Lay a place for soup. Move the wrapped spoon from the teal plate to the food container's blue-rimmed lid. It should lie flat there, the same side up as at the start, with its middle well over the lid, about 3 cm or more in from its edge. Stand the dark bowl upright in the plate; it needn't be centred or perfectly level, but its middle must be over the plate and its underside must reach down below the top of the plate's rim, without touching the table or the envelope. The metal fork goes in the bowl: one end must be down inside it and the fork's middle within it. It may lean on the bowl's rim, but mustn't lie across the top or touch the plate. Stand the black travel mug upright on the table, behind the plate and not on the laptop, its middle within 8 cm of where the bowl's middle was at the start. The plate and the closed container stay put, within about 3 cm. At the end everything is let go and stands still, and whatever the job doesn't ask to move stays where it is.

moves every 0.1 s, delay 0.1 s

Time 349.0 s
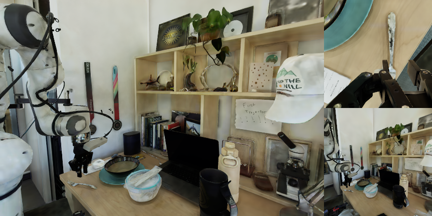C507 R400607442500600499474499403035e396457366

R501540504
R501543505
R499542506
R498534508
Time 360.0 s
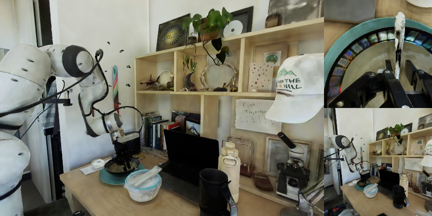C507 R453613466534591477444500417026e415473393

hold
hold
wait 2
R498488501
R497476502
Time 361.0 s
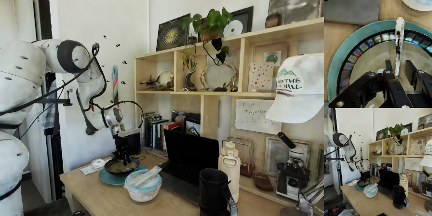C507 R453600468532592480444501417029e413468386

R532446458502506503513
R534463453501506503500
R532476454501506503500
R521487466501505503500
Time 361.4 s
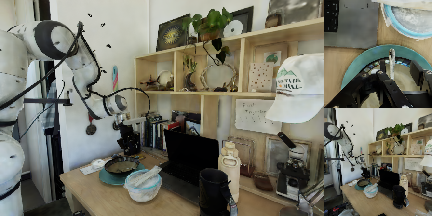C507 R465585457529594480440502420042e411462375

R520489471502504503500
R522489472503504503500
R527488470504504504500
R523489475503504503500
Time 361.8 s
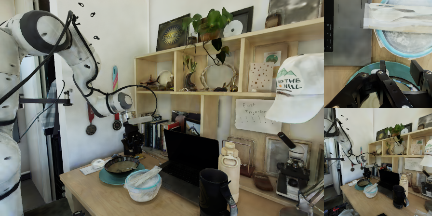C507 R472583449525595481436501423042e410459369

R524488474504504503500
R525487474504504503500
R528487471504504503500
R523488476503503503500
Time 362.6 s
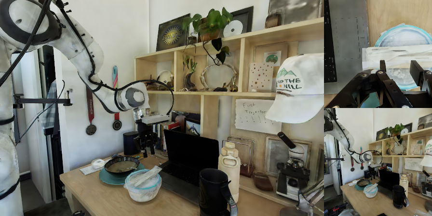C507 R489577432518597484430502429042e410457362

R524490477504504503500
R525490476504504503500
R529489474504504503500
R525491479503503503500
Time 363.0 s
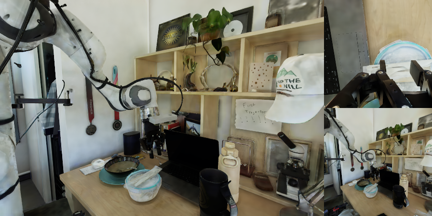C507 R497574424515598486427502432042e410457359

R528490479504504503500
R530491479504504503500
R534490476504504503500
R529492481503504503500
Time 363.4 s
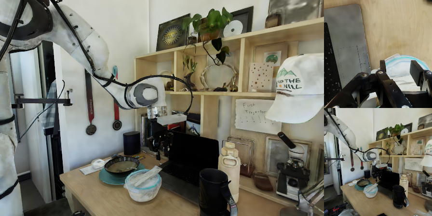C507 R505572416512599489424503435042e411457357

R530494480503504503500
R531496479503504504500
R535497476503504505500
R530499481502503505500
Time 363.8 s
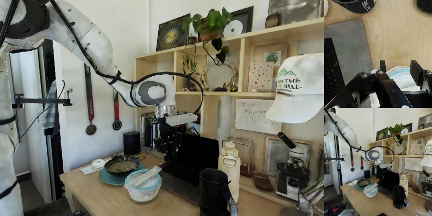C507 R514570408511599493421504438042e413457356

R532500480501504505500
R532501479501504506500
R535501476502504506500
R529501481501503506500
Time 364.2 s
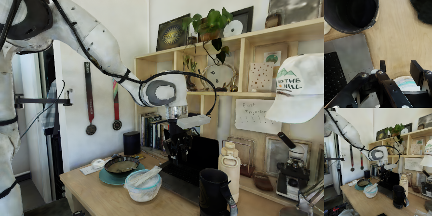C507 R523570400508600496419504442042e417458356

R530501480501503506500
R528502482501503506500
R527502484502503506500
R525502485501503505500
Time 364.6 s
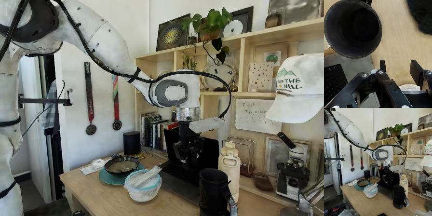C507 R531570393506600498417504445042e422460356

R521502488501502505500
R518502492501502505500
R514502495501501505500
R512501496500501505500
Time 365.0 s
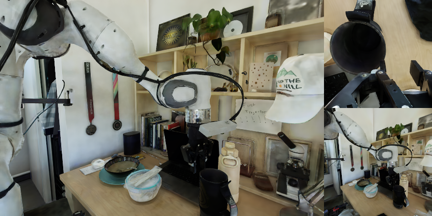C507 R536570388504600499415503447042e426461357

R511501497500501504500
R510501498500501504500
R509501498500501504500
R509501497500500504500
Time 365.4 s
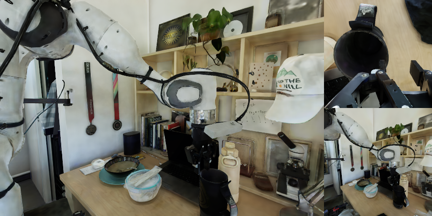C507 R539570386504600500414503448042e428462357

R507501499500500504500
R505501501500500504500
R503501503500500504500
R502501503500500504500
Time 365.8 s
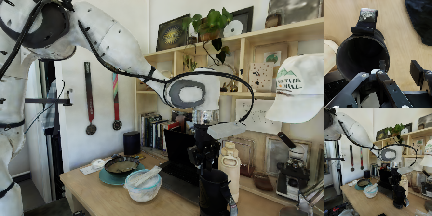C507 R540570385503600500414503449042e429463357

R501501503500499504500
R501501503500499504500
R502501503
R502501503
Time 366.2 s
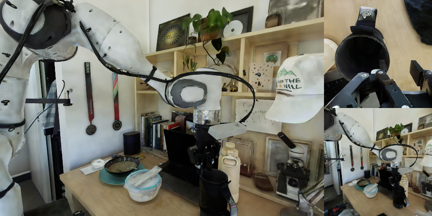C507 R540570385501600500414501448042e430463357

R501501502
hold
hold
hold
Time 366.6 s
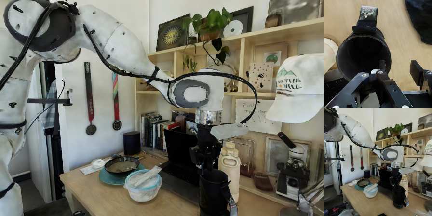C507 R541571386500600500415500448042e431464358

hold
hold
hold
hold
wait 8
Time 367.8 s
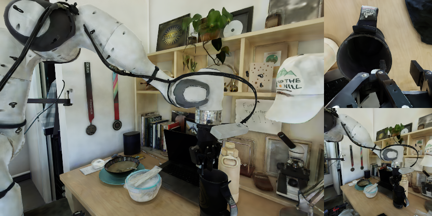C507 R541570386500600500415500448042e431464358

hold
hold
hold
hold
hold
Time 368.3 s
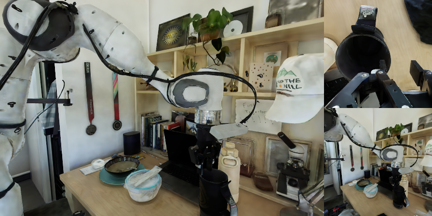C507 R540570386500600500415500448042e431464358

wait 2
R503511504
R504522507
R505534508
R508543507
R509541505
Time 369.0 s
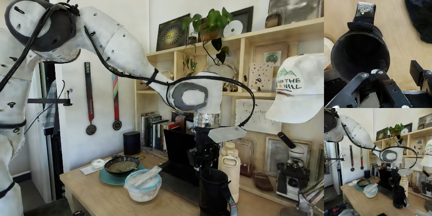C507 R539576387499600500415499448042e432465359

R510534504
R510522503
R509512503
R509506503
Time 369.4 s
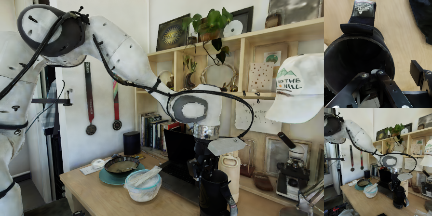C507 R539584387498600499415498448042e435467361

R509504503
R508504503
R508504503
R507504502500500498460
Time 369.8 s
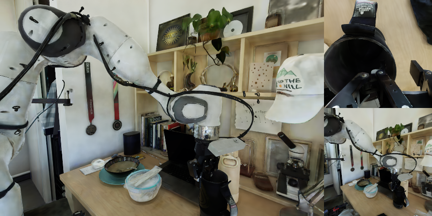C507 R540583387499600500415499448042e436467361

R505504501500500499460
R504503500500501500461
R503502499500501500471
R503500500500501500481
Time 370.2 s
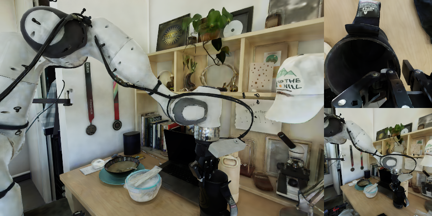C507 R541585388500600500415500448008e436468361

R502499500500500500491
R500499500500500500493
R500499500499500500493
R500499500499500500493
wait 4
R500488500
R500476500
R499454499
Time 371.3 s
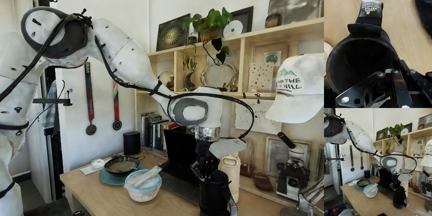C507 R542584388501600500414501448007e436467361

R497435498
R492421502
R488414505
R483424511
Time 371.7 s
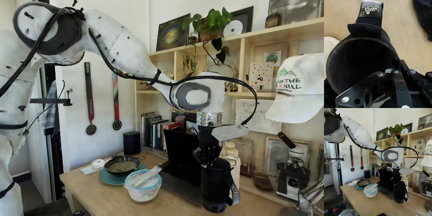C507 R543566390501600501414501448007e432465359

R480437516
R482461511
R487480504
R491492497
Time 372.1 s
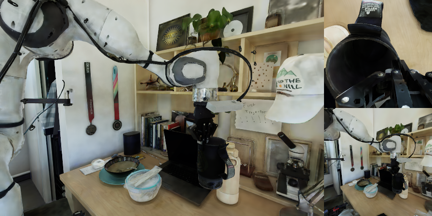C507 R539552395501600501415502448007e427462358

R494496493
R494496493
R495496493
R495496494
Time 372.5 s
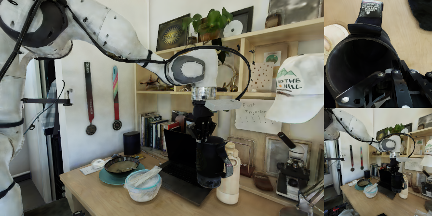C507 R539552395500600500414500448007e427462358

R496495496
R497495497
R498496499
R498498500
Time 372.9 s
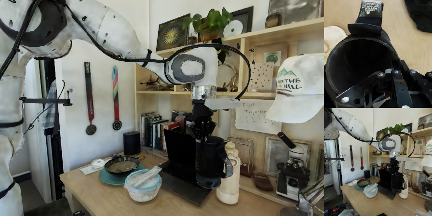C507 R538551394500600499414500448007e426462357

hold
R499502501
R499503501
R499502500
hold
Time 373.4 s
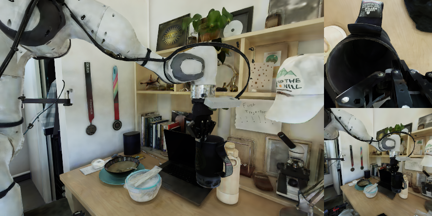C507 R538551394500600499414500448007e426461357

hold
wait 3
R494500511
R487501521
R479501532
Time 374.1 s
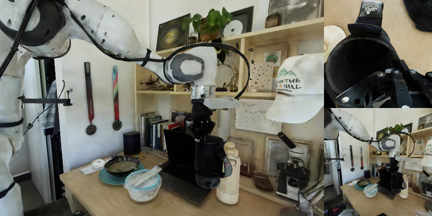C507 R536551395500600499414499448007e425461357

R474501539
R473501540
R473501540
R474502539
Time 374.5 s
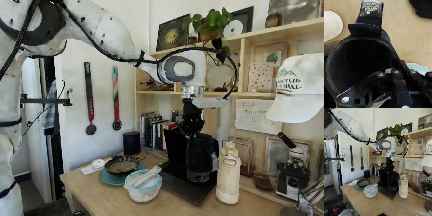C507 R527551409499600499415498448007e422460359

R474502539
R483502527
R483502528
R483502530
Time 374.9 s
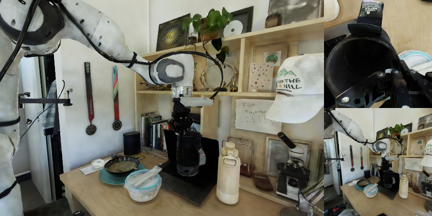C507 R520552417499600498415498448007e419459360

R480502535
R485501528
R484501530
R483501531
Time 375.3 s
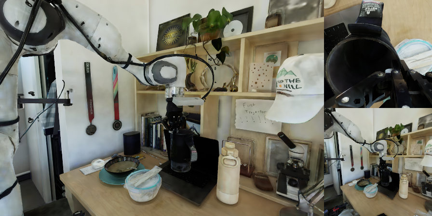C507 R513552426499600498415498448007e418459361

R480502536
R485502529
R484502531
R483502532
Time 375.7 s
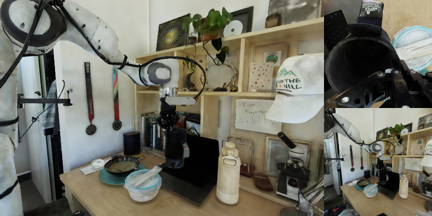C507 R507552435499600498415498448007e416459362

R480502537
R486502529
R486503532
R486503534
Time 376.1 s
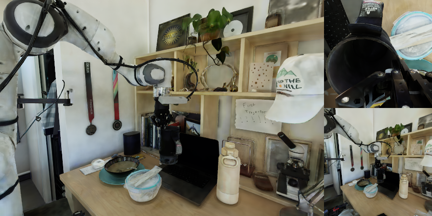C507 R499552444499600498415498448007e415459364

R483504539
R489504533
R489505536
R489504539
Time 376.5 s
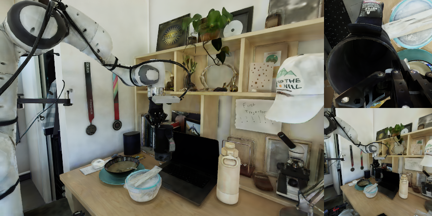C507 R492552452500600498415499448007e414459366

R487504544
R492503537
R491504539
R490504541
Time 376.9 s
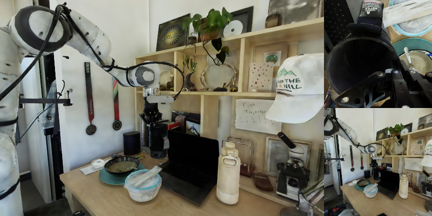C507 R486553461500600498415499448007e414460369

R486504546
R491503538
R489504539
R488504540
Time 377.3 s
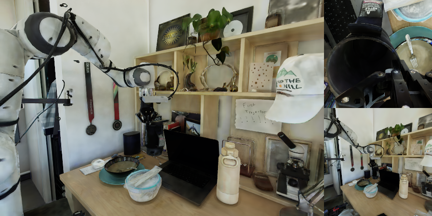C507 R479553470501600499415500448007e415462372

R485504545
R490504537
R489508538
R490512539
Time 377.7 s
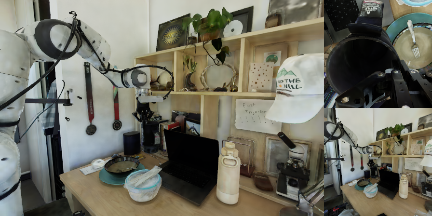C507 R473554480501600500415501448007e416464377

R487515544
R489523546
R491530546
R497530540
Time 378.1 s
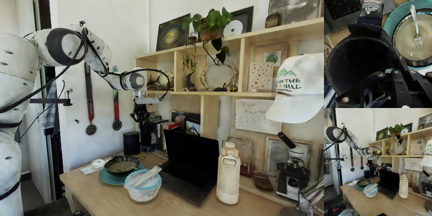C507 R467558489501600499415501448007e417467383

R504536537
R509541535
R511537530
R512538527
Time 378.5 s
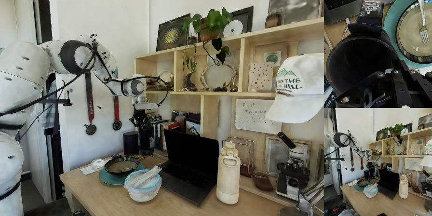C507 R467568496501600498415500448007e420473390

R513535523
R513532521
R512528519
R511522517
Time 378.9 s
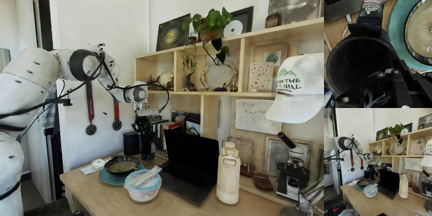C507 R468577500501600498415499448007e423477394

R510518515
R510516514
R509515513
R509515512
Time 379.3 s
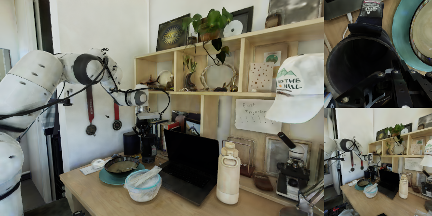C507 R469581501500600498415499448007e425480396

R509515512
R509515512
R509513511
R508511510
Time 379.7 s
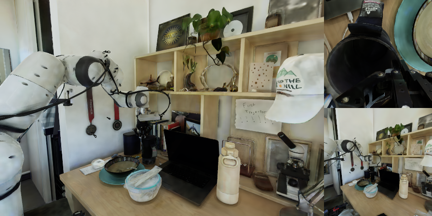C507 R470584502500600498415499448007e425481397

R508508510
R508507509
R508506509
R507506508
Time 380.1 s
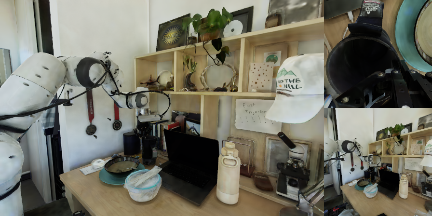C507 R470584503500600498415499448007e426482398

R506506507
R505505505
R503504502
R502504500
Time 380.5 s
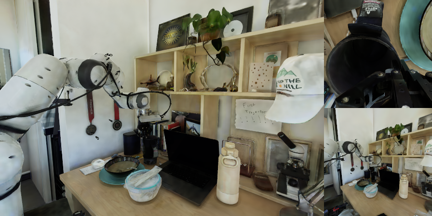C507 R472585505501600499414501448007e426483399

R500504499
R499504498
R499504498
R499504497
R499504497500500501525
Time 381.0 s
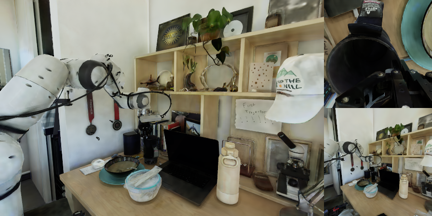C507 R472585505501600500414501448007e427484399

R499504497500500501525
R499504497500500501524
R498500499500500501514
R497496500
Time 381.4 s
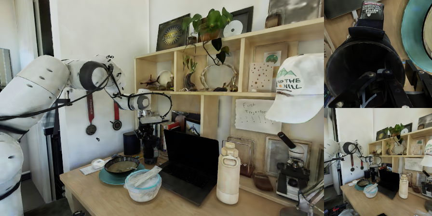C507 R473588504500600499414500449032e427485399

R496493501
R497493500
R499494499
R500495498
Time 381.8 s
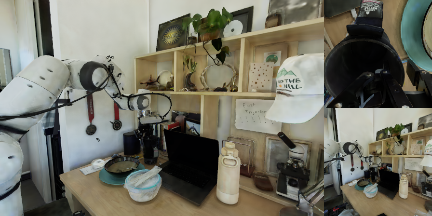C507 R472587505500600499414500448032e427485399

R500496498
R499499498
R498500498
R497491498
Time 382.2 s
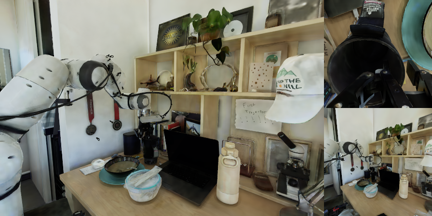C507 R472586505500600500414500449032e427483399

R497481498
R496464496
R495449494
R486442487499500501540
R478441481499500501540
